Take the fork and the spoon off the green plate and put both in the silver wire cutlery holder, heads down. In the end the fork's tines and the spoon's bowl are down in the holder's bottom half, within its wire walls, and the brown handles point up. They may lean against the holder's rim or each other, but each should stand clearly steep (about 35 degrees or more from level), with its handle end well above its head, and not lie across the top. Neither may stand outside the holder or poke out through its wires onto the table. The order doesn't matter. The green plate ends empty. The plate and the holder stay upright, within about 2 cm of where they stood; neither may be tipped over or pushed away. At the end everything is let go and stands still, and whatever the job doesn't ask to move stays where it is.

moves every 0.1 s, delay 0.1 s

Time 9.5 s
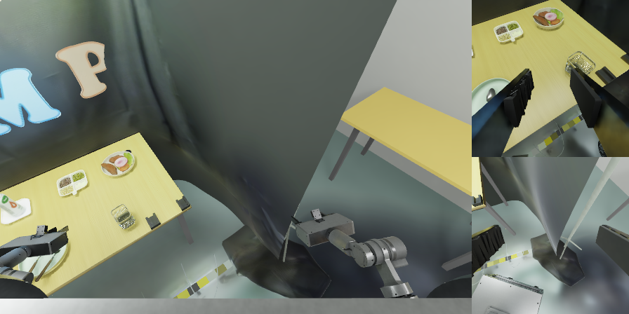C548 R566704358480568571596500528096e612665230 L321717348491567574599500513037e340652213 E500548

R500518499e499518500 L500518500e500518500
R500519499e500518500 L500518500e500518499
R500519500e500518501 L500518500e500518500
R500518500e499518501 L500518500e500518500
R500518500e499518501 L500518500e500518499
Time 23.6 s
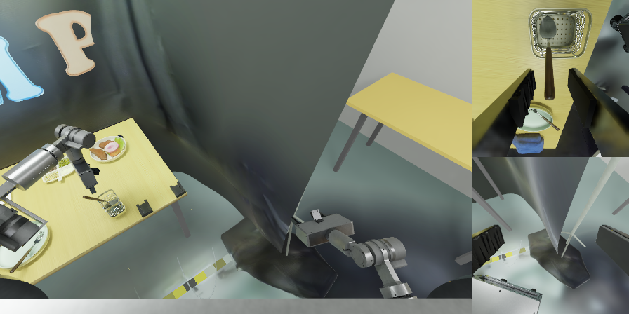C549 R565705354481568571597500526096e609663225 L341708387491599489570499429033e330636315 E500548

L524520461505492497500
L520530456507491496500
L499529451509490495500
L481525449512488495500
L468520451513488496500
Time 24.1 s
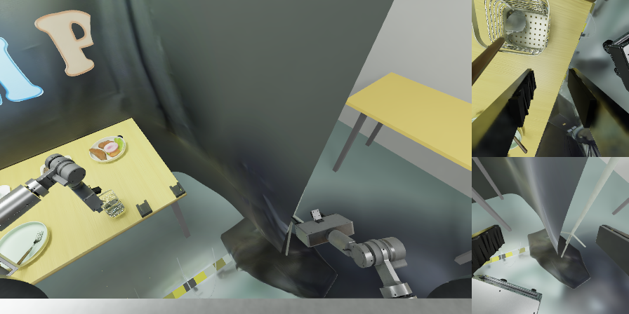C549 R564705354481568571597500526096e609663225 L345719365500600505583503444033e318643286 E500548

L461516453513488496500
L456512456513488497500
L454510458512489497500
L454509459512489496500
L453509460512489496500
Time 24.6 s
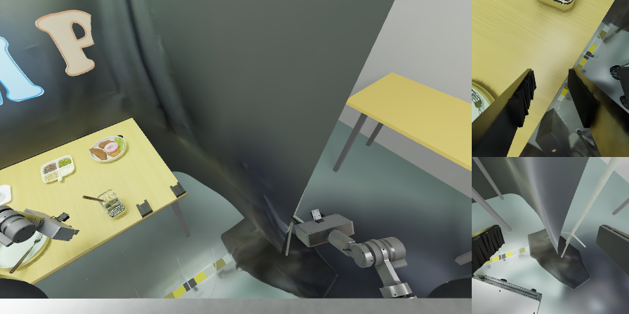C549 R565705354481568571597500526096e609663225 L323724345504594533593508465033e303635244 E500548

L453509460512489496500
L453508461513488497500
L453508461513488497500
L453509461512489496500
L452508462512489496500
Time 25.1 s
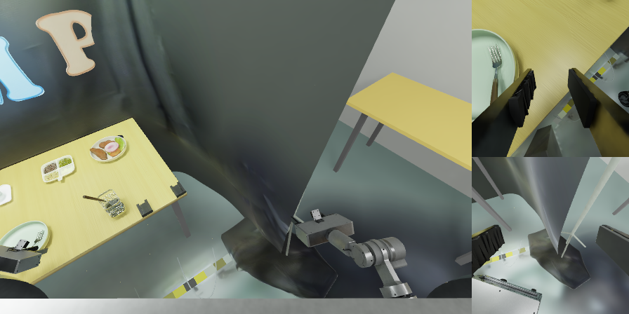C549 R564705354481568571597500526096e609663225 L298727327501582557599507488033e304625215 E500548

L453507463512488496500
L456507465512489497500
L459507467511491497500
L469506474507494498500
L479505482504496499500
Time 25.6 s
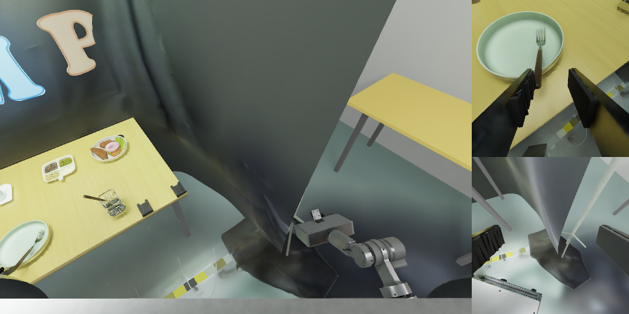C549 R565705354481568571597500526096e609663225 L276730311494568573600501507033e299613210 E500548

L490502492502497499500
L498501497
hold
hold
hold
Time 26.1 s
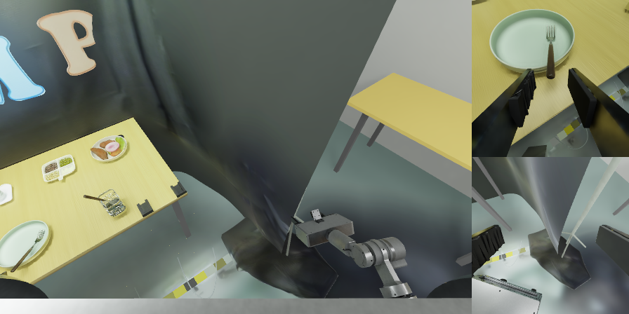C549 R565705354481568571597500526096e609663225 L273730309493567574600500510033e298613212 E500548

L499509506
L499518512
L499522518501501500500
L499525519
L499522518
L499519517
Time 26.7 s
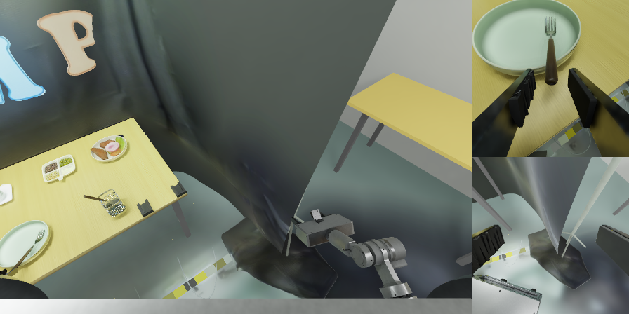C549 R565705354481568571597500526096e609663225 L273741316494567574600500509033e298621221 E500548

L499515513
L500511510
L500505505500501500467
L500501502500500500467
L500501501500500500487
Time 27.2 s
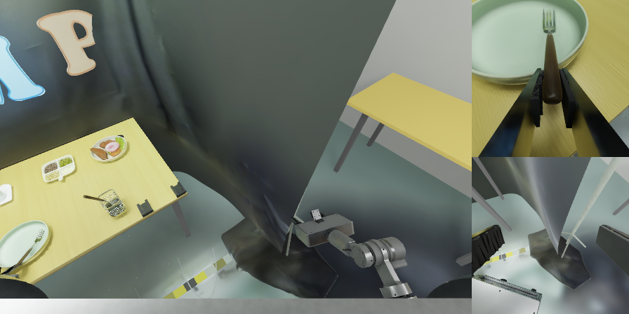C549 R565705354481568571597500526096e609663225 L272746320494567574600500508014e299626227 E500548

L500501500500500500487
L500500500500500500487
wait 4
L500488500
L500475500
L508463501497501501490
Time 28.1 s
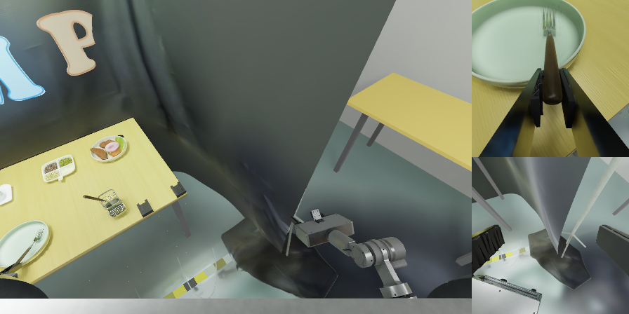C549 R565705354481568571597500526096e609663225 L273741321494566574600500508014e300625222 E500548

L516454504494502501490
L532458509489504502490
L547467513484506503490
L553468518484506502490
L554469520484506502490
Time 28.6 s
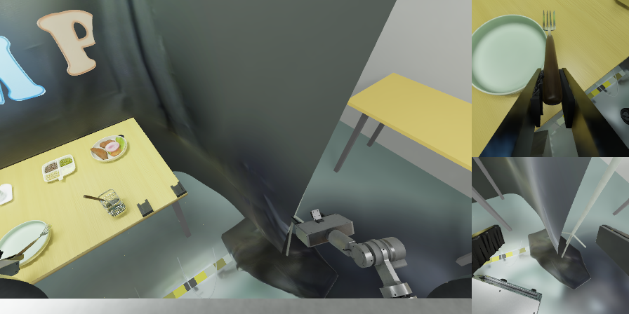C549 R564705354481568571597500526096e609663225 L292722325497583556600505498014e306626212 E500548

L555471519483507503490
L555471520483508503490
L555471520483508503490
L554470520483508503490
L554470521483508503490
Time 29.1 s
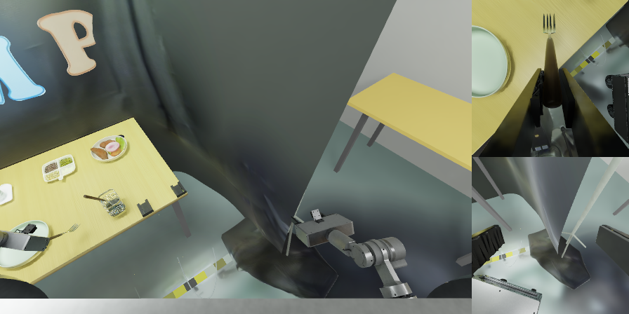C549 R565705354481568571597500526096e609663225 L322707332497597523598507483014e302632239 E500548

L554470522483508503490
L551469527484509503490
L549468531485510503490
L542469538487513504490
L535470544488515503490
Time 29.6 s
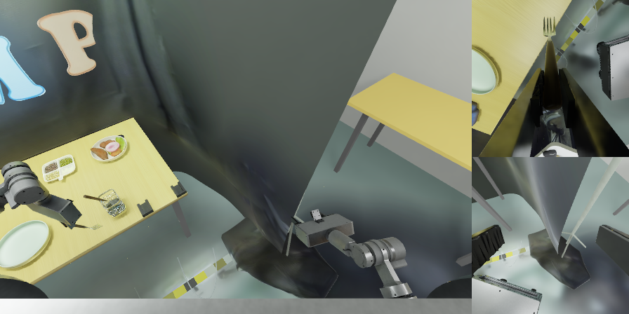C549 R565705354481568571597500526096e609663225 L348692345491599491592505462014e310637286 E500548

L519475549492517503490
L505480553496519502490
L490486550499518502490
L480490548502517501490
L480494535503513501490
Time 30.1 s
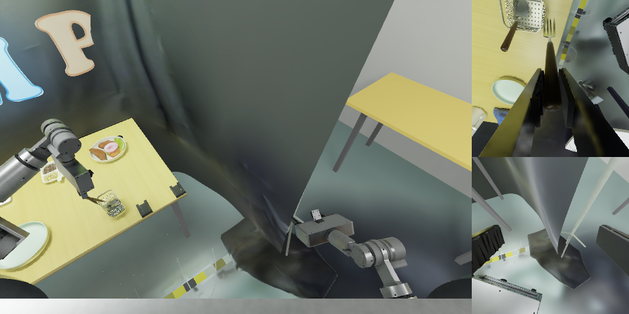C549 R565705354481568571597500526096e609663225 L349683370483598488574505433014e323633312 E500548

L484497523503509501490
L491499511501504500490
L497500503
hold
hold
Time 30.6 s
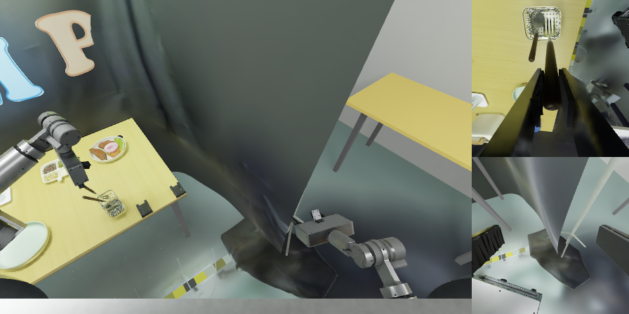C549 R565705354481568571597500526096e609663225 L345682376482598492569507428014e322630314 E500548

hold
L500512499
L499524497
L498532495501500499490
L498536495
L499535496
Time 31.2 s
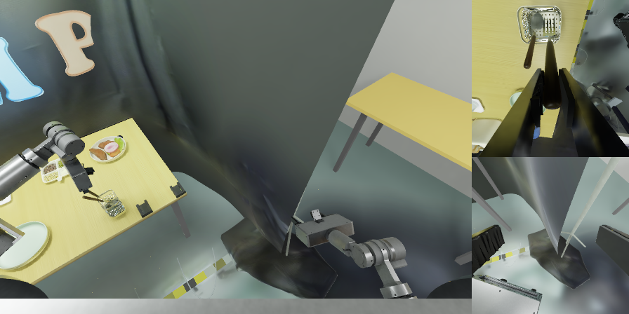C549 R564705354481568571597500526096e609663225 L344695375483598494569507428014e322633311 E500548

L500532497500500499490
L501528499
L501526499
L501523500
L501520500
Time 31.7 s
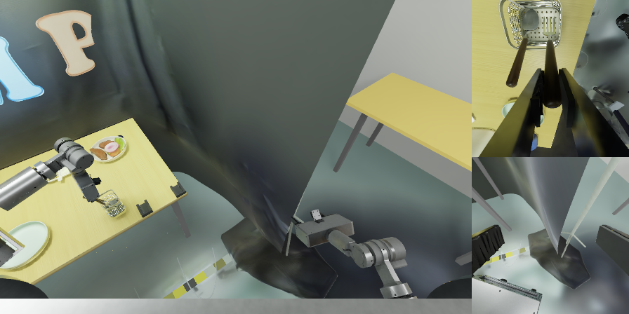C549 R565705354481568571597500526096e609663225 L345708375484599494569507428014e323637308 E500548

L501511500500500500520
L500504500500501500520
L500501500500500500509
hold
hold
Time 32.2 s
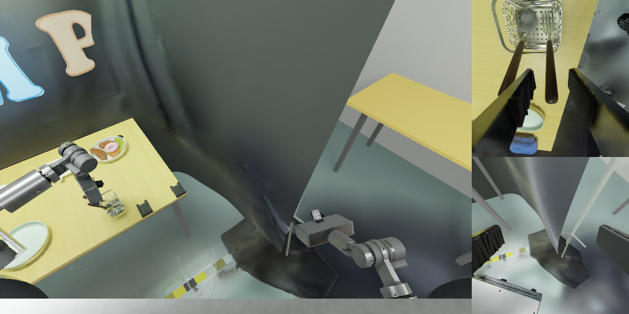C549 R565705354481568571597500526096e609663225 L345712376484599494569507428033e324638307 E500548

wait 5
L500491500
L500482500
L502473498
L505466496
L510467492501501500517
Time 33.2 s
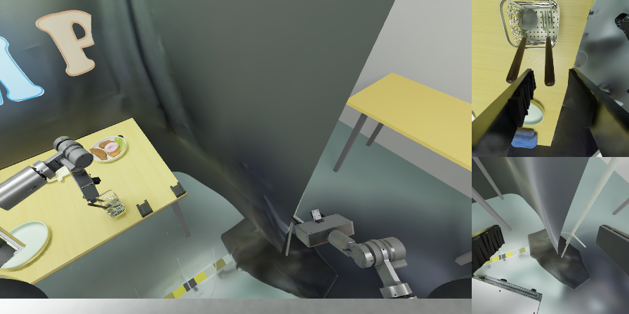C549 R565705354481568571597500526096e609663225 L346701374484598493569506428033e323637308 E500548

L514470488501501500517
L512479489500500500512
L510486492500500500507
L505493496
hold
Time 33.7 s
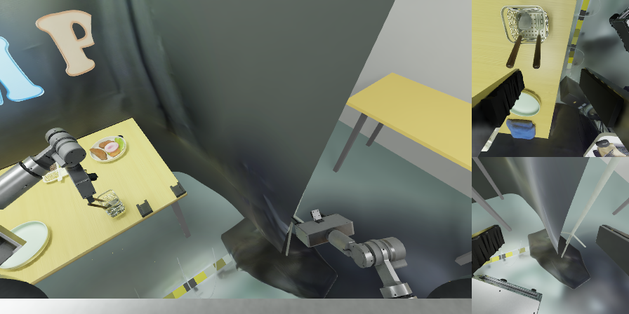C549 R565705354481568571597500526096e609663225 L351691369484598494569507428057e323636308 E500548

hold
hold
hold
hold
hold
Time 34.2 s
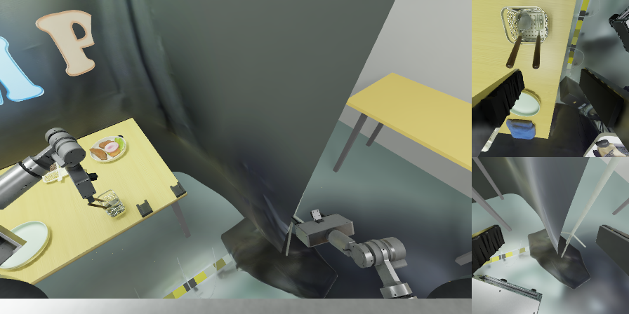C549 R565705354481568571597500526096e609663225 L351691369484598494569507428057e323636308 E500548

hold
hold
hold
hold
hold
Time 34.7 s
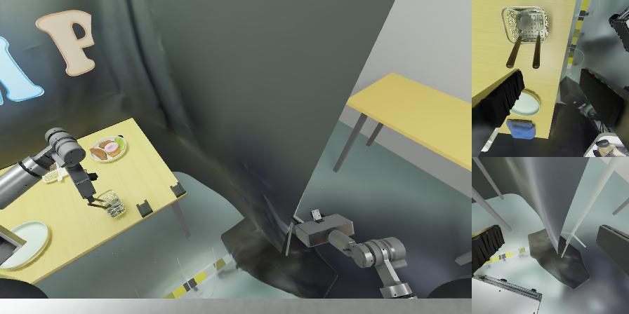C549 R565705354481568571597500526096e609663225 L351691369484598494568507427057e323636308 E500548

hold
hold
